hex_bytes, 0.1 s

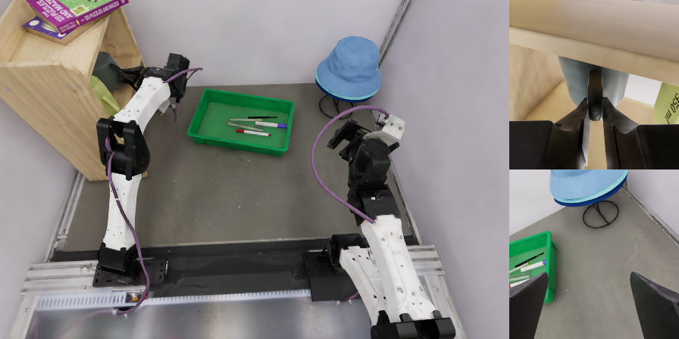R 280 599 459, 26 17 95, 91 29 -30, 86. L -406 591 694, -93 19 31, -31 7 -95, 11. Camera 861, 1 86 51, 100 -1 0

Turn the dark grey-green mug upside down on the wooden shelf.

800800800800800800000807800804800800800FFF
